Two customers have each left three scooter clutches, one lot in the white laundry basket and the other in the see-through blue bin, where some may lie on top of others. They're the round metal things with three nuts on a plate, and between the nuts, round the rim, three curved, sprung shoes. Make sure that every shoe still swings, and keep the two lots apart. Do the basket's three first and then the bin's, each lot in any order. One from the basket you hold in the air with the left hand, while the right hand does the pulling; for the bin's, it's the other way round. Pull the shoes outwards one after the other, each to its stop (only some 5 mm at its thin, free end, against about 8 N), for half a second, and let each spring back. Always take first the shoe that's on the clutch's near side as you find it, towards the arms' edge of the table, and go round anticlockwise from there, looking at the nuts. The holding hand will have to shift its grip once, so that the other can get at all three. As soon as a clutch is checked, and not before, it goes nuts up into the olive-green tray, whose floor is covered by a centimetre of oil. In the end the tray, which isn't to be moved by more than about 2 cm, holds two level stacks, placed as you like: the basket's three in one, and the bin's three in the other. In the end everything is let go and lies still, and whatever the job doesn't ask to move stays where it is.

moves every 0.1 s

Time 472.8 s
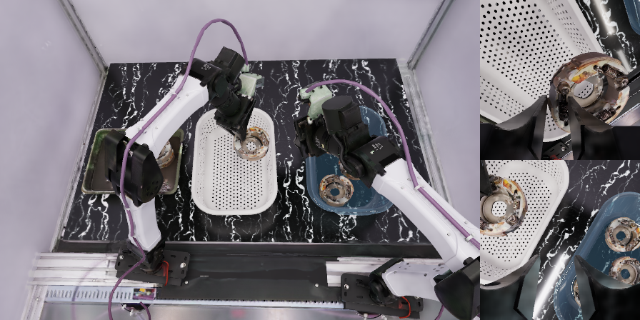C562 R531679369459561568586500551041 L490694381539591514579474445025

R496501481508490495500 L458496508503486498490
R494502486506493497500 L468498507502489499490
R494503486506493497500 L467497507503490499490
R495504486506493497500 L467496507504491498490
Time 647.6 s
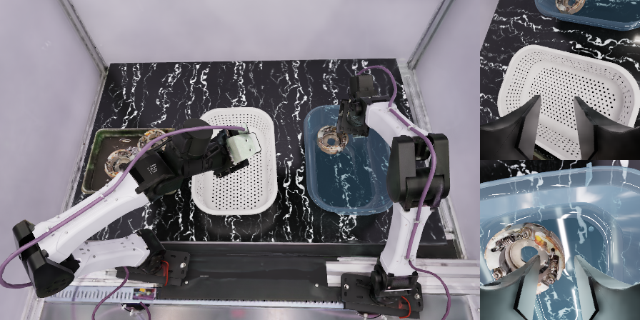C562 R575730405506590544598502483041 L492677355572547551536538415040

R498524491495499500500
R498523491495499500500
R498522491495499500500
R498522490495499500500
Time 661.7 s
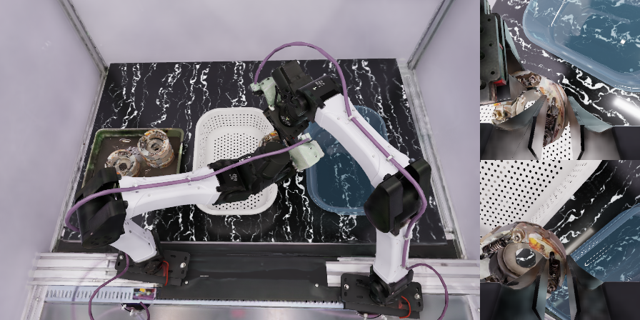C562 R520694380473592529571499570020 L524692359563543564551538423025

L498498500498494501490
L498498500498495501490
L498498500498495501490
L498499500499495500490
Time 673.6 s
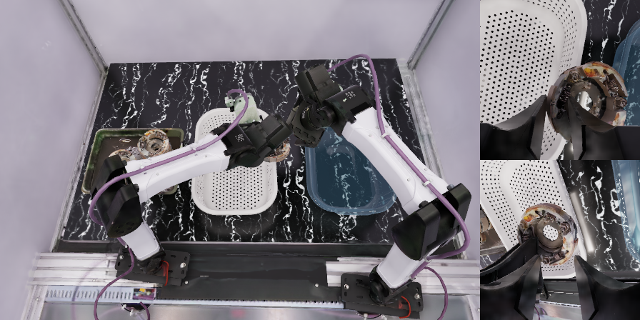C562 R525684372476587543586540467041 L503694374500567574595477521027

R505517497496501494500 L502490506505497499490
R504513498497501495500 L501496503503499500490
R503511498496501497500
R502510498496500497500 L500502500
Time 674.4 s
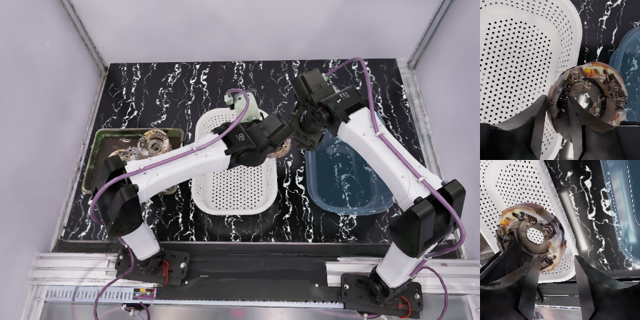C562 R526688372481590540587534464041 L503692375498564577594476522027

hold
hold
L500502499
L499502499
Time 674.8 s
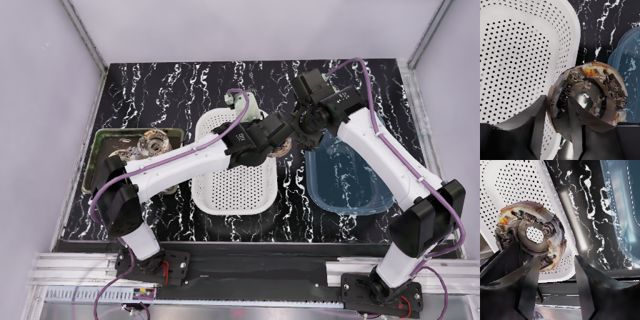C562 R526688371482590540587534464041 L503691375499564577594475522027

L499503499
L499503499
R498502502 L499503499
R497506503 L499503499
R496511505 L499503499
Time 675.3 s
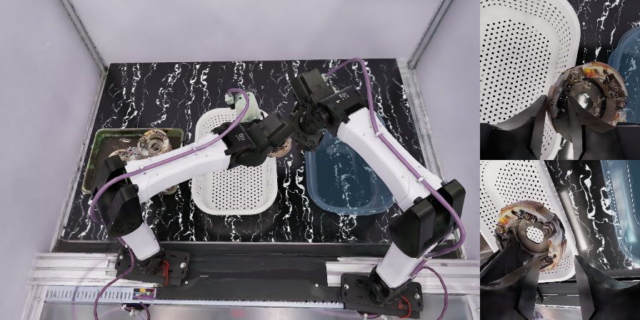C562 R526688371482590540587534464041 L503691375499564577594475522027

R496515506 L499503499
R495515508 L499502499
R495512510
R495508510
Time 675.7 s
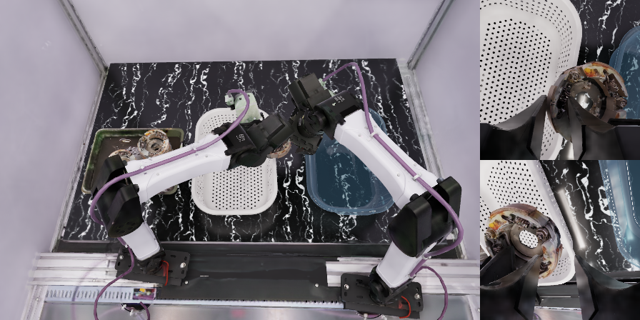C562 R525692371482591538587532464041 L503692375499564577595476522027

R495507510
R495508510
R495510510
R495508509
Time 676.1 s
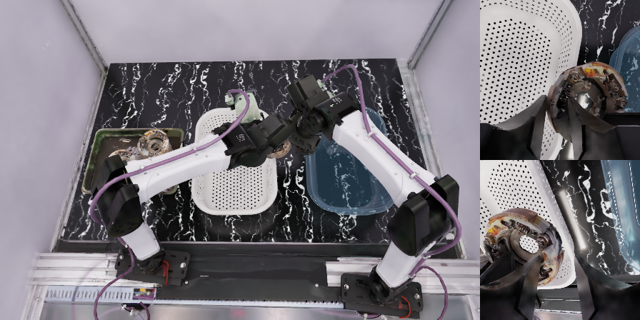C562 R525694372482590539587533464041 L503692375499564577595476522027

R496506508
R497502507
R497501506
R497502506
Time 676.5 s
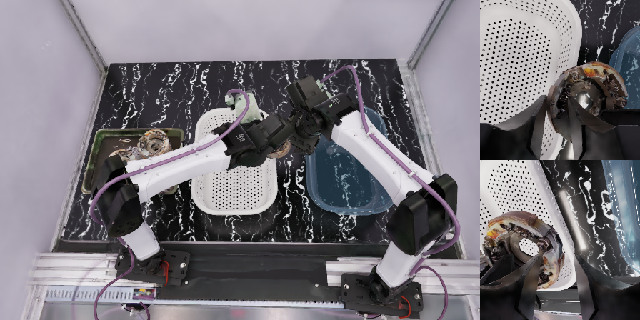C562 R525695373482590539587533464041 L503692375499564577595476522027

R497502505
R498502505
R499501504
R499501502
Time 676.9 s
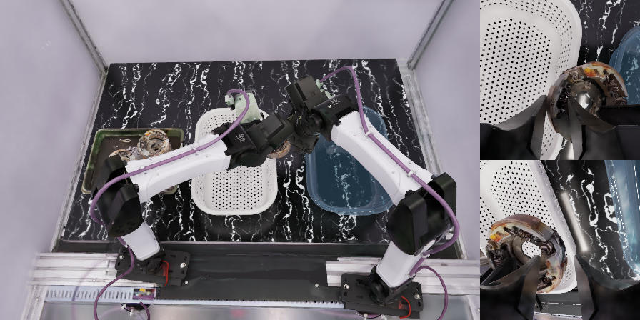C562 R524696374481590540587534464041 L503692375499564577595476522027

hold
hold
hold
hold
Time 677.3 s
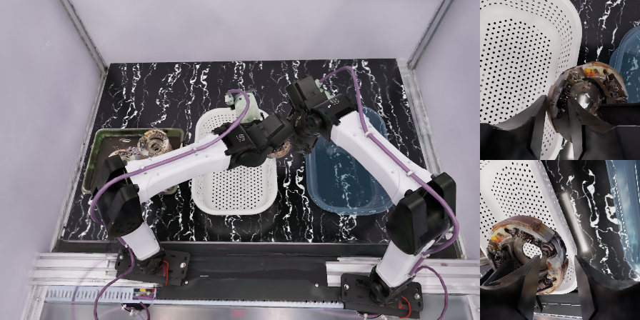C562 R524696374481589541587534465041 L503692375499564577595476522027

R500500500499499500460
R500501500499499501460
R500500500499499501473
R499499500499499502478
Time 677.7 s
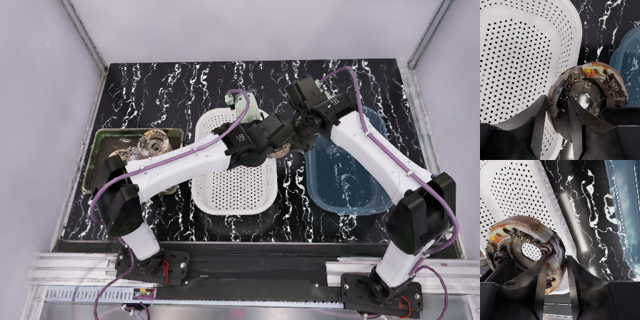C562 R524696374482590541587534464023 L503692375499564577595476522027

R497493502501499504478 L498508497498501502515
R494486503503499505478 L496515495496501505515
R494486503503499505490 L496515495496502505514
R493481505505499506490 L491519493494502508500
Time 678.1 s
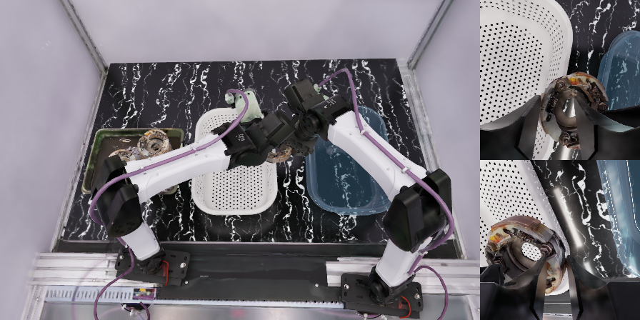C562 R525700372485592535588528463023 L505690377502561579593470521040

R491472510509500508490 L486515487493502510500
R488467512511500510490 L483510482492502512500
R488467513511497510490 L479500476492505513500
R488467514511495510490 L477491471492508513500
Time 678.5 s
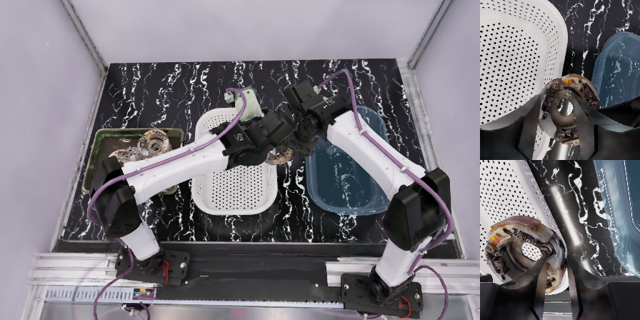C562 R526701372486593534589527463023 L506686375504560580593468520040

R488467515511487509490 L479493476493516514500
R487467516510480509490 L482501482493523516500
R487468519510475509490 L488511491492529518500
R487469521509472508490 L494520498492533519500
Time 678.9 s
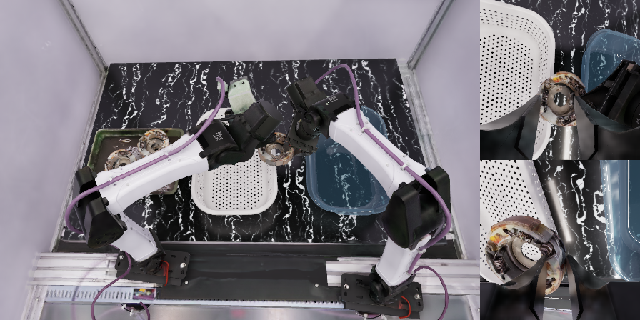C562 R526701373481593531593527476023 L504675374516556581594466505040

R486470521509471508490 L496529502492535520500
R487471517507470507490 L500532501492537519500
R487471512507476508490 L500535494491531517500
R487471509506478508490 L501536493491530515500
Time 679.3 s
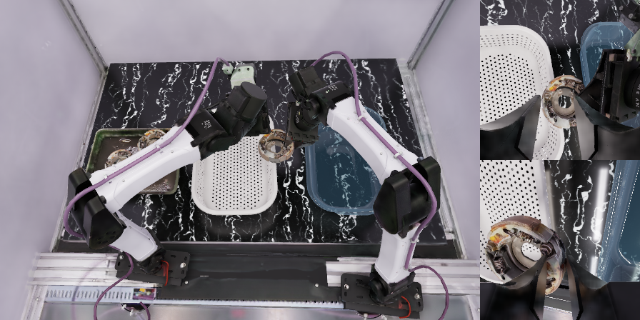C562 R526701378475593527596526498023 L504673379531556577594472483040

R488471506505480508490 L501538491491528514500
R488471506505481508490 L500540492491527514500
R488472506505484509490 L499540491491523513500
R489473505504482509490 L500541490491526513500
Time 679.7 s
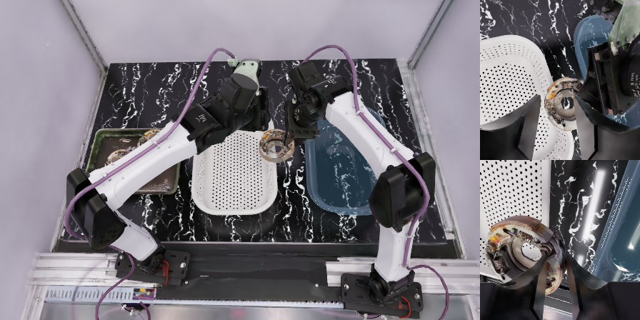C562 R525701380473593523596525512023 L505673381542555573591474467040

R490474505503480508490 L500544490491528513500
R489474505503480508490 L499545490491527513500
R489475502503481508490 L500546488491526513500
R490476498502482508490 L502546485490525512500
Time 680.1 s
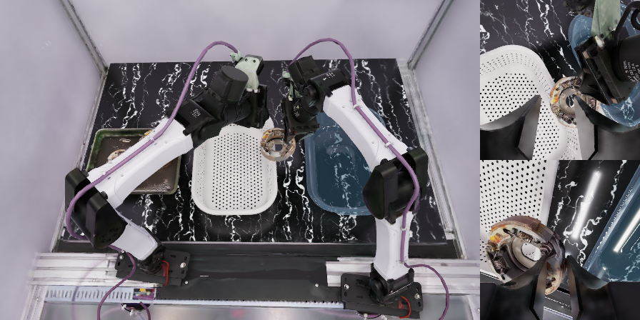C562 R525701382471594519594524526023 L504672383551553567585478453040

R490475495501486509490 L501547484489521512500
R490474496501490510490 L500547484489516512500
R490474496501494510490 L499548484488513511500
R490474496501496510490 L499548485488510511500
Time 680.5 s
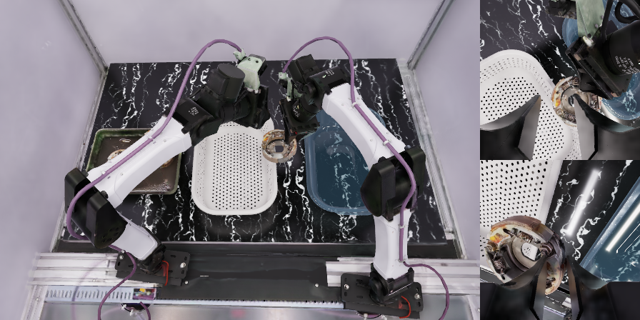C562 R525701382470594516591524533023 L505672383556553564581479445040

R489474497502497510490 L498548485487509511500
R489474497502497510490 L497548486487508511500
R489476497501497509490 L497544486488507510500
R491480497501498508490 L495533487490505508500
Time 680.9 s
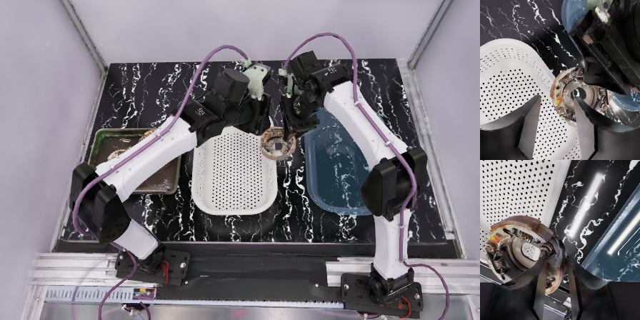C562 R524697383466593516590527534023 L506681381556561556579481442040

R493486496500498506490 L495516489493503505500
R496493495500499504490 L497503494497502502500
R498495496 L498499498
R499496498 L499496500
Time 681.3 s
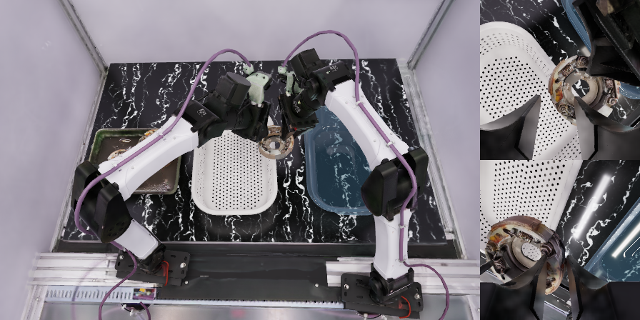C562 R523696382462591515588531535023 L504685379555566551578481441040

R500496498 L500495502
R500496499 L501494502
R500497499 L501494502
L501494502
